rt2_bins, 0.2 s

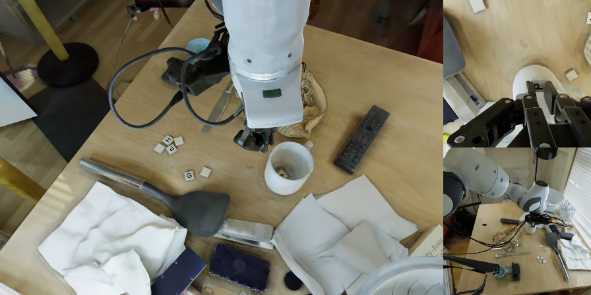R 700 77 129, 4 12 -99, -76 65 5, 17. Camera 961 -1 596, -47 0 -88, 0 100 0

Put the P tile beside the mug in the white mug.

0 133 138 131 124 133 99 254
